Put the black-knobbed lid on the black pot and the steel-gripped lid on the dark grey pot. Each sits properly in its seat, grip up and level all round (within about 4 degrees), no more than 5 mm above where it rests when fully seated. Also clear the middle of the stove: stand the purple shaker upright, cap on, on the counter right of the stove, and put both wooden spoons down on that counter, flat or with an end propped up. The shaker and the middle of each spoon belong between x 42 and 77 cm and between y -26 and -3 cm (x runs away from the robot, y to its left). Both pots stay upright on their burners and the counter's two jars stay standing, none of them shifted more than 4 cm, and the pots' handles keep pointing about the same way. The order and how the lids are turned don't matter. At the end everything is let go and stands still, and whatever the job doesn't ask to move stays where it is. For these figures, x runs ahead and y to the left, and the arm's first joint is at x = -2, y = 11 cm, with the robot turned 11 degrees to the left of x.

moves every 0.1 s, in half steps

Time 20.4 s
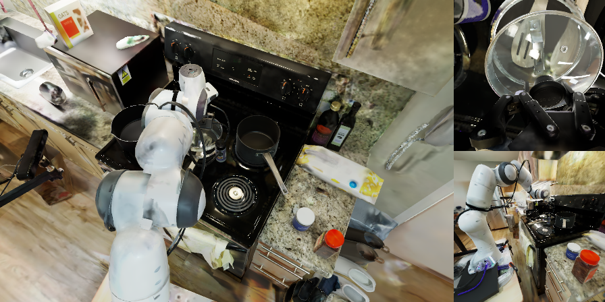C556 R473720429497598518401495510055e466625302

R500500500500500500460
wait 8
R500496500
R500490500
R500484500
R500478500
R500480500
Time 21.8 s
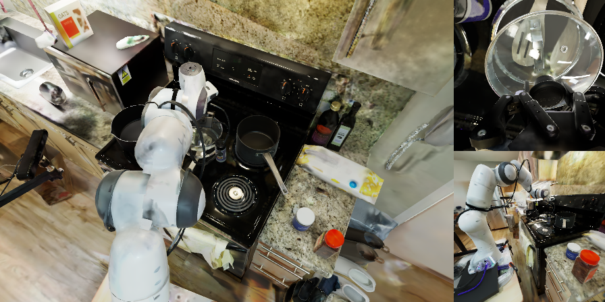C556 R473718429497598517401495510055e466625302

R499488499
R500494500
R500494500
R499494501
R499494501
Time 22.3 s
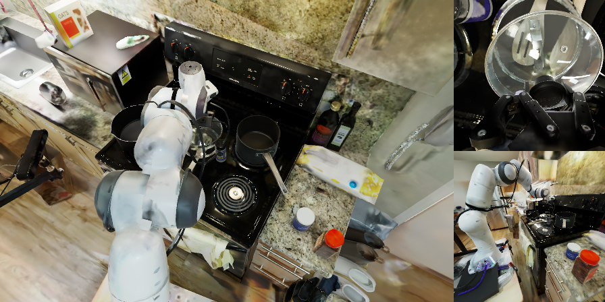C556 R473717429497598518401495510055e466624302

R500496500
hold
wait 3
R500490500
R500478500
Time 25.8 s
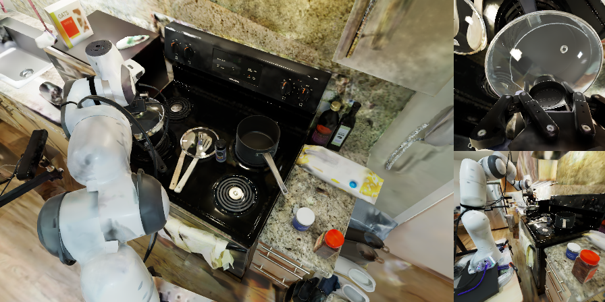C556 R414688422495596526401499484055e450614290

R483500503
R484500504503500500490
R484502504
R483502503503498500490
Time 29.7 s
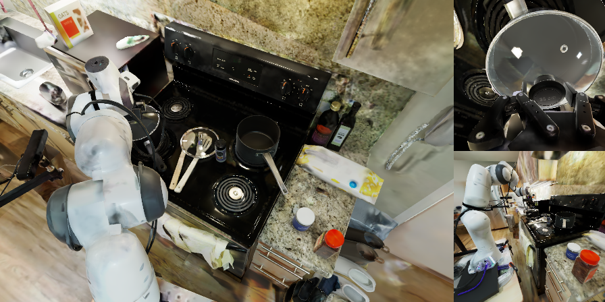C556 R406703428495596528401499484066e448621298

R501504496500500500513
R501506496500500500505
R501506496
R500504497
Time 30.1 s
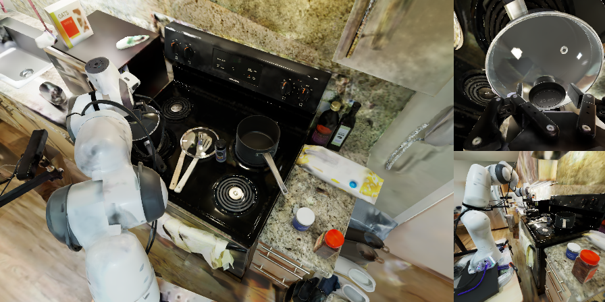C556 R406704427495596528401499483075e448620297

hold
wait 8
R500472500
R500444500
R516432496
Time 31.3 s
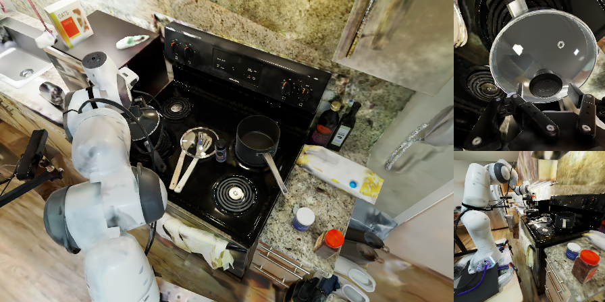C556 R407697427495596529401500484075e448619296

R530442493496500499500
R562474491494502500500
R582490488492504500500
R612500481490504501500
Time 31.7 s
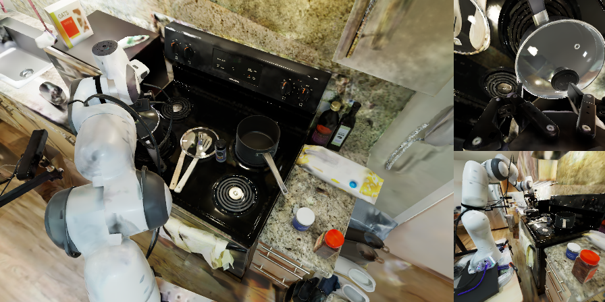C556 R421691425496597524401499486075e452616293

R624502477489506503500
R636504474489506503500
R633510474487506501500
R627520477487506501493
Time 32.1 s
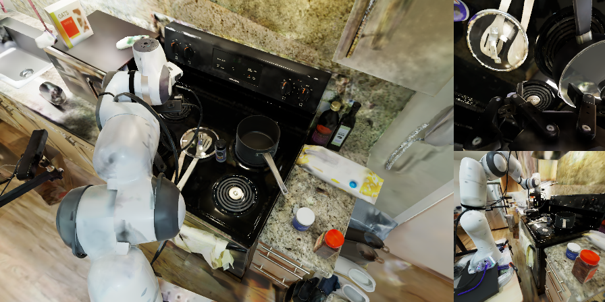C556 R449693420496599516400497492074e459614290

R627528477487506501493
R610538483490506501485
R592546487490506501490
R559538491493504501487
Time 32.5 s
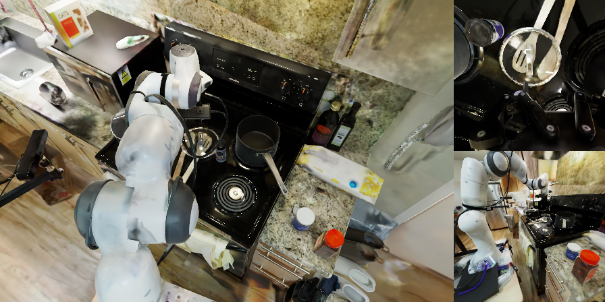C556 R471700416496599509400496497057e464616292

R545526494494502500495
R518506499
R504500501
hold
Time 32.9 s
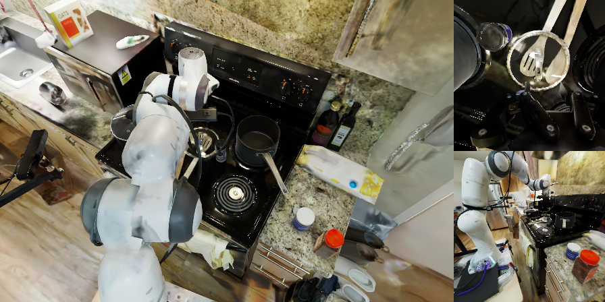C556 R475702416496600508400496498053e465617293

hold
hold
hold
hold
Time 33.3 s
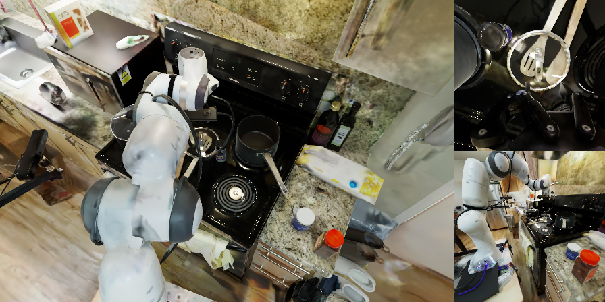C556 R475702416496600507400496498053e465617293

hold
hold
R499524501501498501500
R499546501503496500500
R497570503
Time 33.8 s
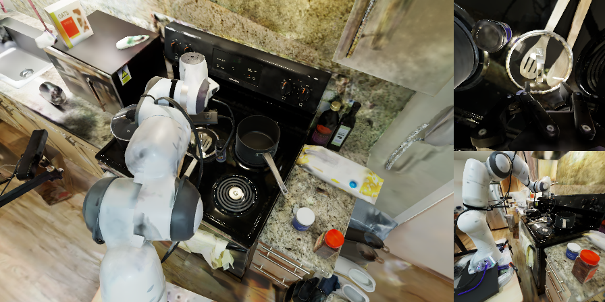C556 R475709416496600508400496496053e466618294

R497574503504496499500
R497566503
R497562506
R499550504
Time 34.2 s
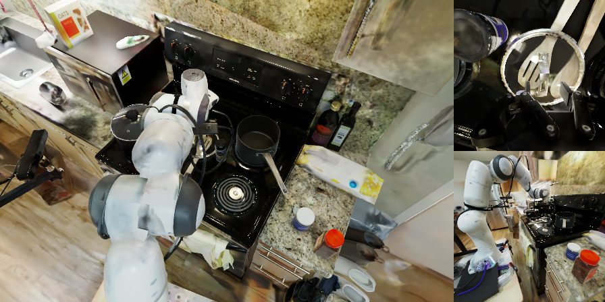C556 R474722417496600509400496494053e466620297

R499540504
R499526501
R499516501
R499506501501502499460
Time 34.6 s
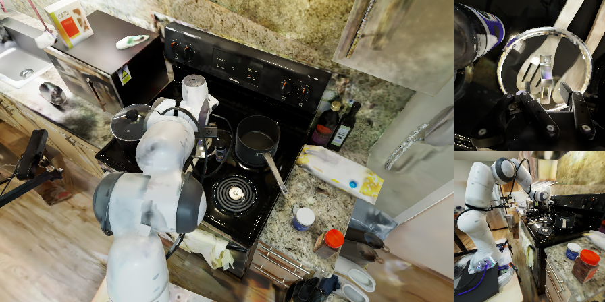C556 R474727417496599509400496495051e467622299

R501502501501502499460
R501500499501500499460
R501500499500500500460
R500500497500500500469
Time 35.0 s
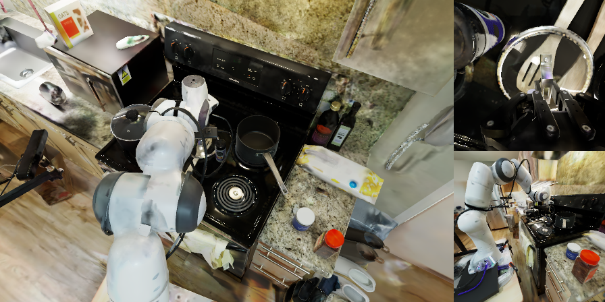C556 R474728417496599510400497495020e467622299

R500498497500500500478
R500498497500500500483
R500498497500500500483
R500500500500500500483
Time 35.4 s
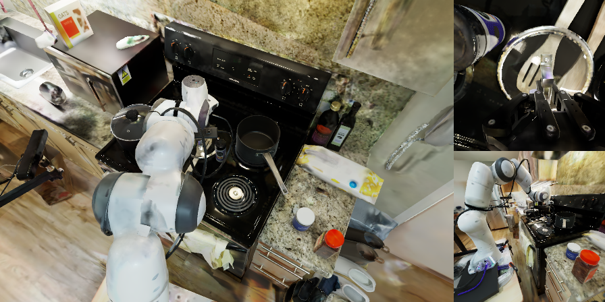C556 R474728417496599510400497495018e466622299

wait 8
R499486501
R499474501
R499454501
R499442499500504500490
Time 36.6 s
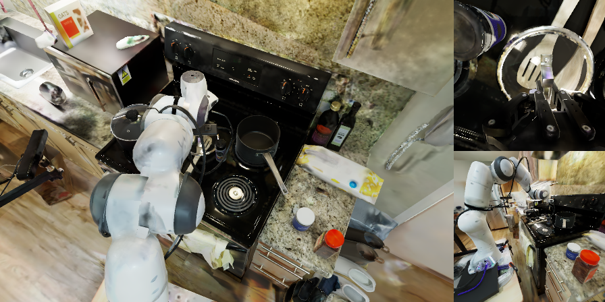C556 R474721418496599510400497495018e466621298

R497424506500508500490
R497414508500510500490
R511404508501512499490
R525404506500514497490
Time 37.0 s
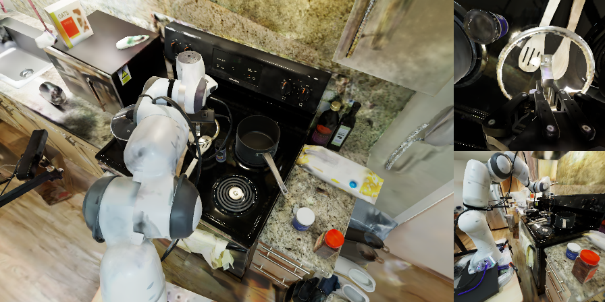C556 R475704420498599512400497503018e465618295

R554418494500514497490
R569430487499514499490
R589452476501514499490
R589462470501512499490
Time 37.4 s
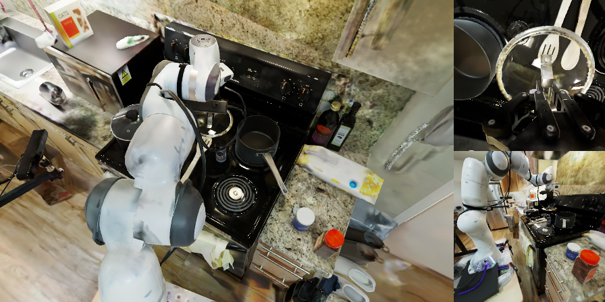C556 R490690417500599512401499513018e468616292

R589478467501512499490
R590486466500514500490
R593492466501514499490
R593490466501512499490
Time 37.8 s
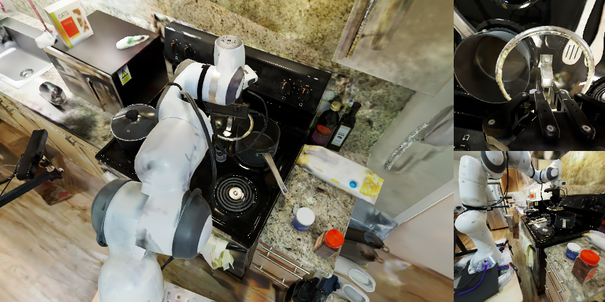C556 R509688411502599513403499523018e471615288

R588490466503512500490
R590492466503512500490
R581494470501510499490
R568494474501510499490
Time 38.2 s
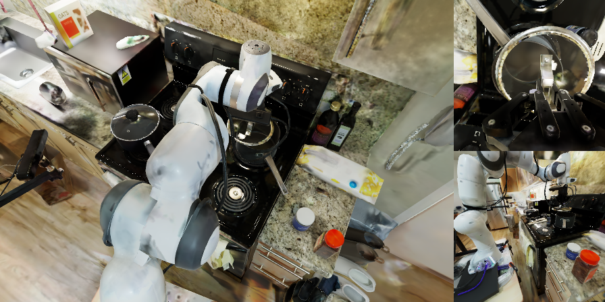C556 R527686404504599514405500531018e475614286

R547494484500508500490
R537496489
R517498494
R506500500
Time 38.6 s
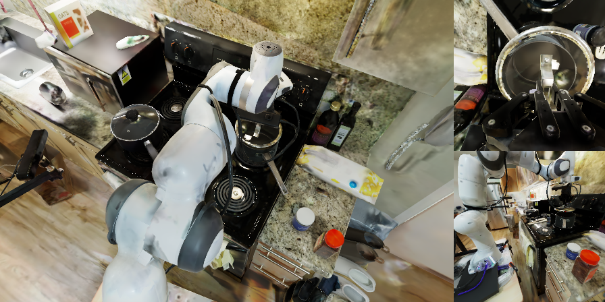C556 R533686402504599514406500533018e476615286

R500498500
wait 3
R501518516500502497490
R503534531499500493490
R504532530499500493490
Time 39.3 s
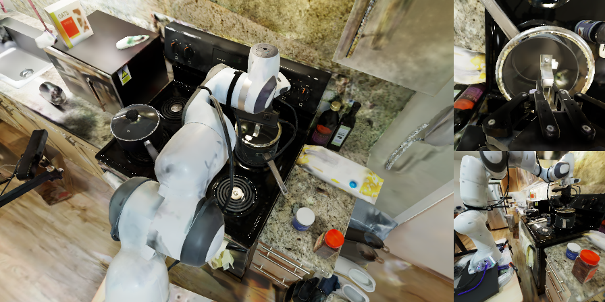C556 R533690406507599513406502533018e477616289

R506526520
R510516510497500500490
R507524513
R504528516
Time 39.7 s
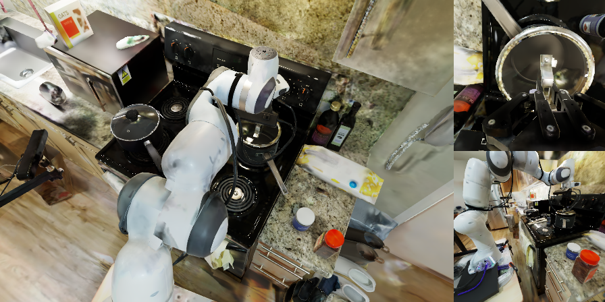C556 R534695409507599512406502533018e478620293

R503518508
R501512501
R501510501
R501512504
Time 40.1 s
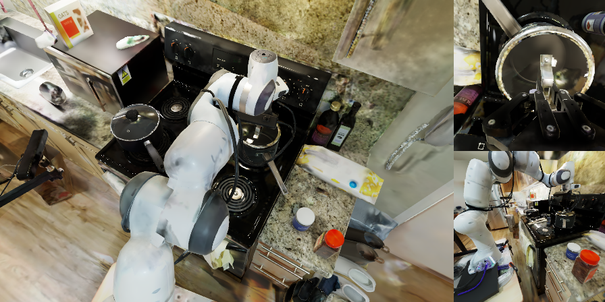C556 R535698410507599512406503533018e479621294

R501512504
R501508501
R500508500504500499490
R500510500507500499490
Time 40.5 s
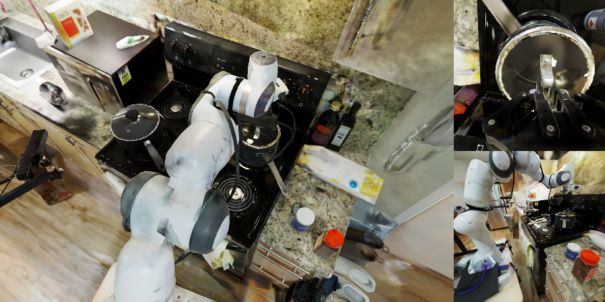C556 R535699410507599513406502533018e479621294

R497508497504500499527
R499506499501500499527
R499504499500500500527
R500504497500500500518
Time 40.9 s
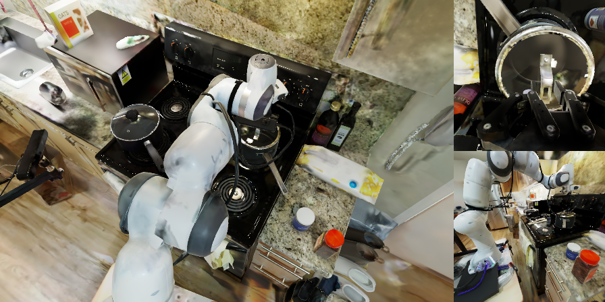C556 R535700410508599515406502533039e478620293

R500504497500500500510
R500504497
hold
hold
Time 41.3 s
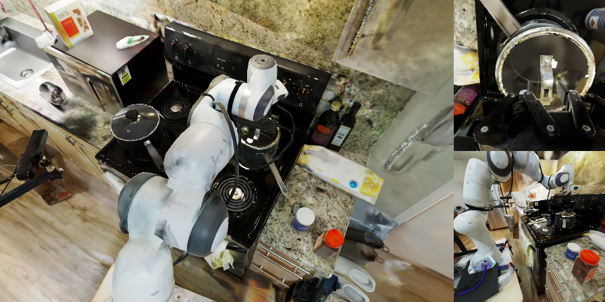C556 R535700410508599515406502533044e478620293

hold
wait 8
R500476500
R500452500
R494438497
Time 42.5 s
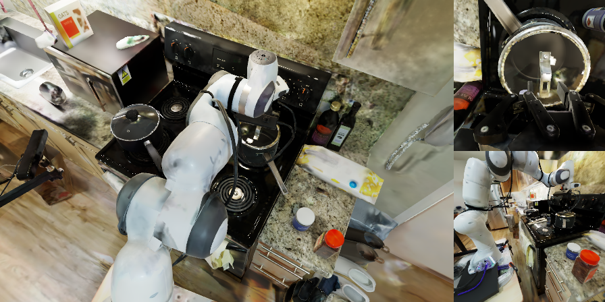C556 R535694410508598515406502533044e478619292

R493446496
R476474493496506501500
R460490489494512503500
R431502482493520504507
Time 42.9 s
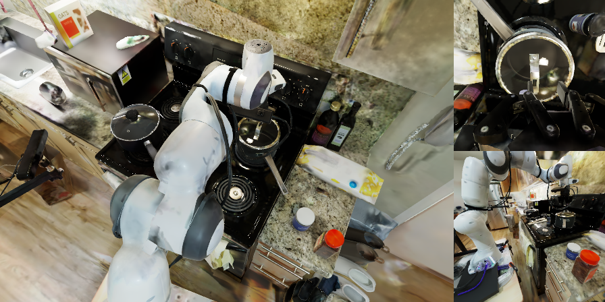C556 R528689408507599512408501539045e476617290

R415508475492526506507
R398520466490532507519
R392530466489534509514
R402534468490530507521
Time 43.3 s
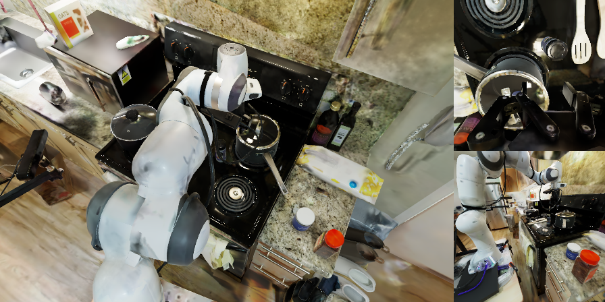C556 R507693402503600504419500558064e470613286

R418528472493526507513
R445518482496520504514
R459512487497514503508
R482506496499506501500
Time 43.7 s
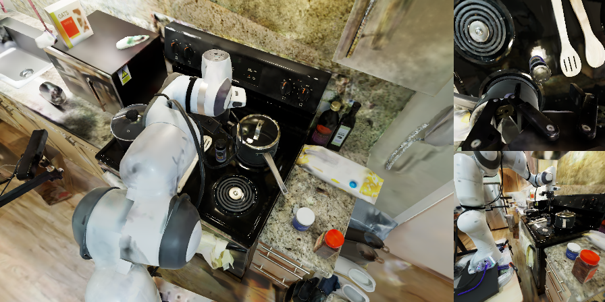C556 R496697399500600501427500568080e466611283

R494502497
hold
hold
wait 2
R500522500
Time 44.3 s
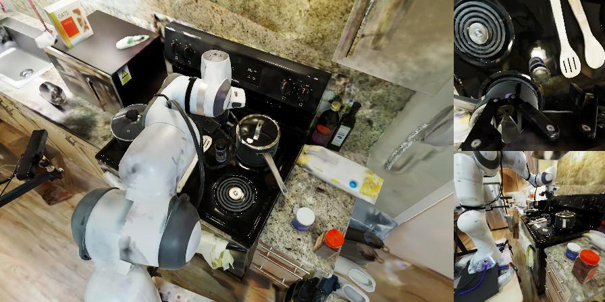C556 R496697398500600501427500568080e466611283

R500544500
R499566501
R500570503
R501564501
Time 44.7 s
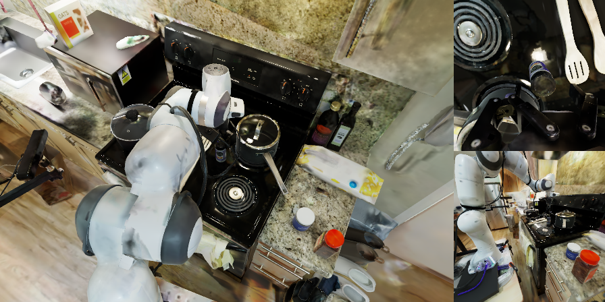C556 R496710398500600500427500568080e467612285

R501560501
R500548503
R499540501
R499524501
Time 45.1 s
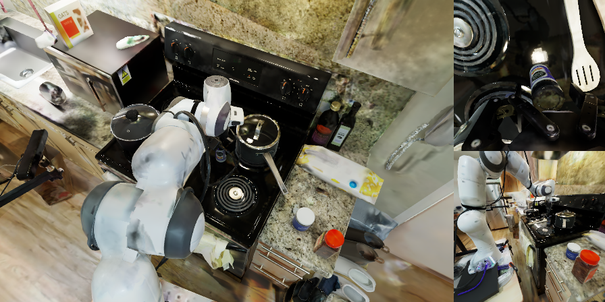C556 R496719398500600500427500568080e467613288

R499516501
R500506503500500500460
R500504503500500500460
R500502503500500500460
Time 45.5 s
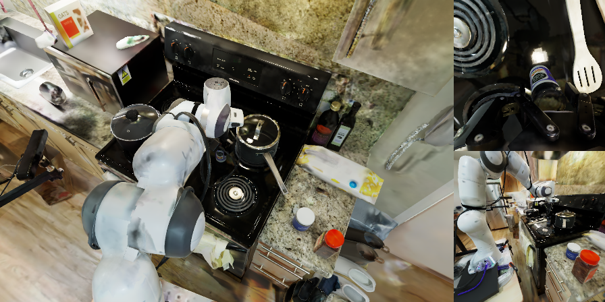C556 R496720398500600501427500568063e467614288

R500502503500500500460
R501502501500500500460
R501502501500500500460
R500502503500500500460
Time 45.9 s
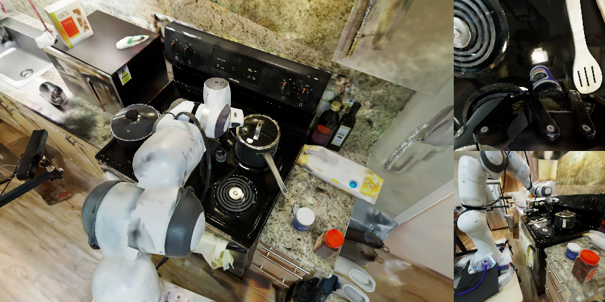C556 R496720398500600501427500568045e467614288

R501502501500500500460
R500502500500500500460
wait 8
R501494499
R501488496
R504472493
R507456493
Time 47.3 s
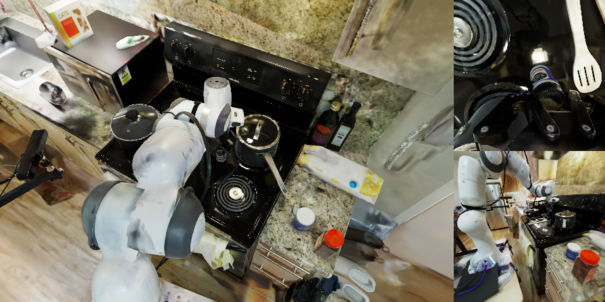C556 R496718398500600501427500568045e468613287

R523450474
R537454457
R558460431
R565456418
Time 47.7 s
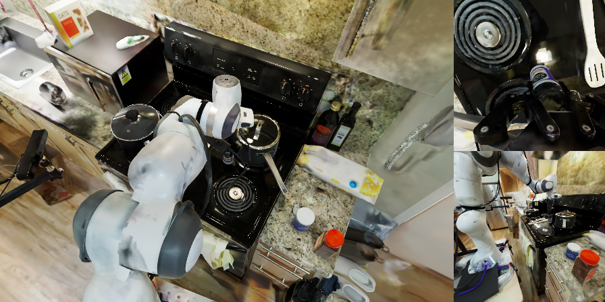C556 R505710388500600500427500568045e468609279

R568458401
R568460395
R559472387
R553480384
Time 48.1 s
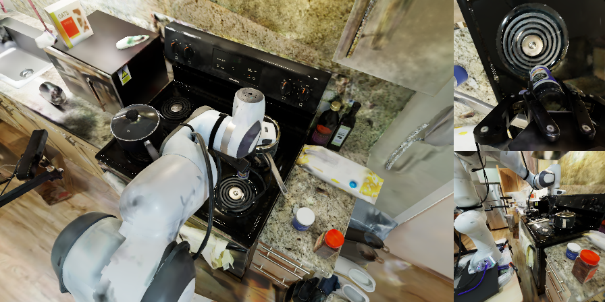C556 R519704366499600500427499568045e466603264

R545494378
R541504380501498499490
R555510385
R570510395
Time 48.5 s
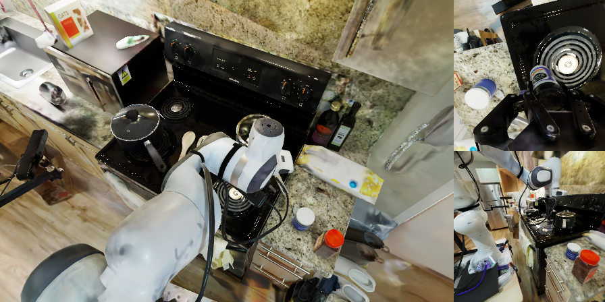C556 R530706341500600500426499568045e464601250

R593512412
R599514426500498500490
R592536442
R579554452
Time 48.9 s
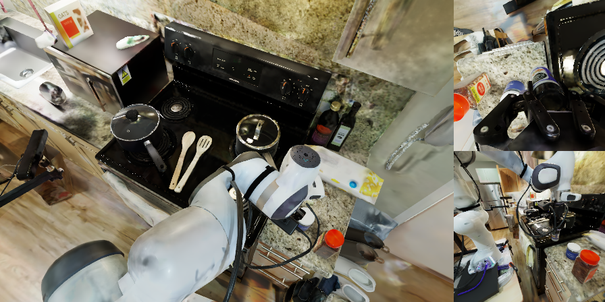C556 R548713326499600500426500567045e467601251

R552570470
R535572479
R517556489
R511540494
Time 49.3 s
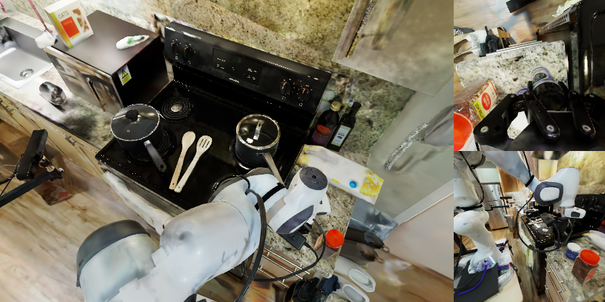C556 R554727321499600500426500567045e473603258

R506512500
R504498501
R503492503
R501492501
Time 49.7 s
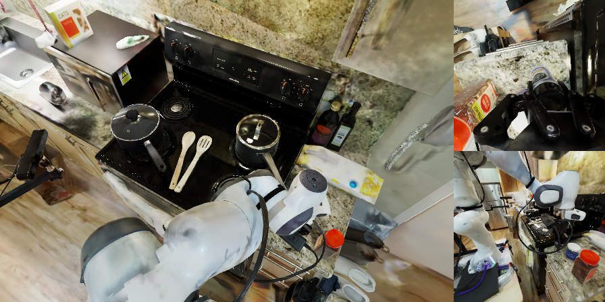C556 R555729321500600500426500567045e474603259

R500494500
hold
hold
hold
R500514500500498500490
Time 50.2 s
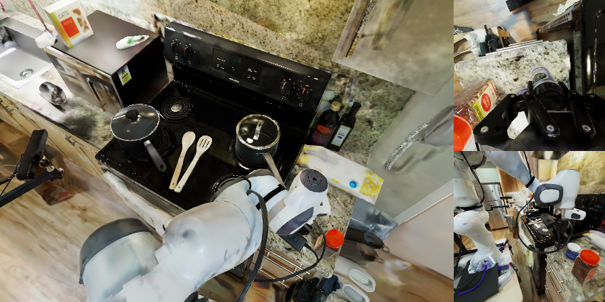C556 R555728321499600500426499567045e474603259

R500528500
R501534501
R503526503
R501510504501500499519
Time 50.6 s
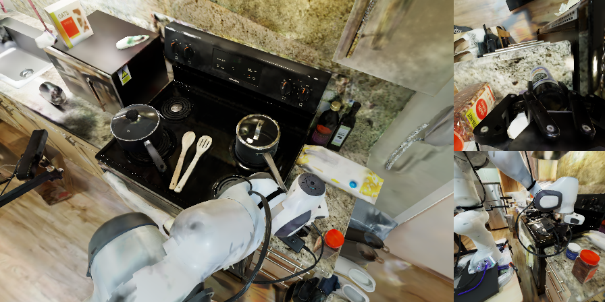C556 R555733321499600500425499567045e475604261

R500506503500500500519
R500504500500500500519
R500504500500500500513
hold
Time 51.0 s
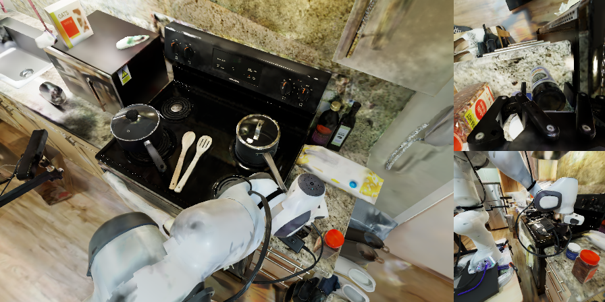C556 R555734321500600500425499567064e475604261

hold
hold
R501478501
R501452501
R499416499
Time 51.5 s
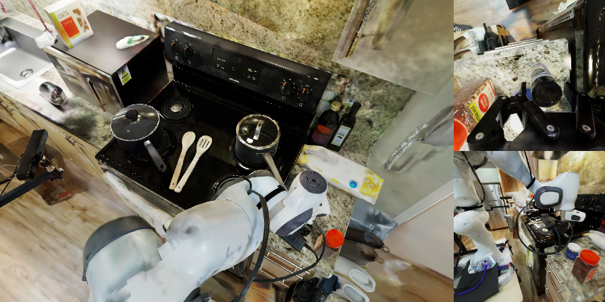C556 R555727321500600501425499566064e473603258

R496402496
R483422506
R470446518497498500500
R444476540497494500500
